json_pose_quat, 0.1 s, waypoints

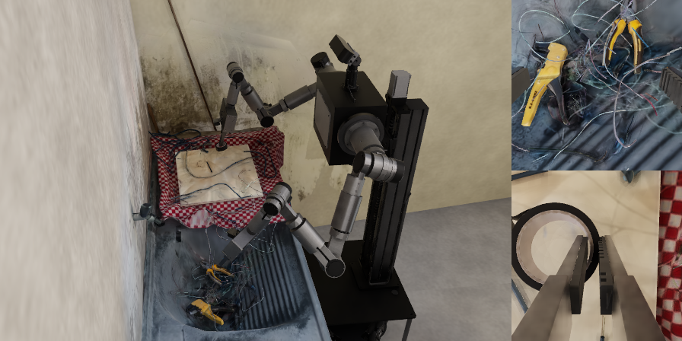R 455 -262 105, 25 1 -97, 5 -100 0, 7. L 458 381 63, 39 -32 -87, -64 -77 -1, 82. Camera 497 1559 1202, -9 -82 -56, -99 10 0
{"right": {"position": [0.455, -0.262, 0.105], "rotation": [0.003, -0.992, -0.026, -0.127], "gripper": 0.007}, "left": {"position": [0.458, 0.381, 0.063], "rotation": [0.085, 0.908, -0.328, 0.245], "gripper": 0.082}}

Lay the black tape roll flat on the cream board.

{"right": {"position": [0.461, -0.172, 0.106], "rotation": [0.007, -0.990, -0.059, -0.127], "gripper": 0.000}, "left": {"position": [0.458, 0.382, 0.063], "rotation": [0.089, 0.906, -0.331, 0.247], "gripper": 0.081}}
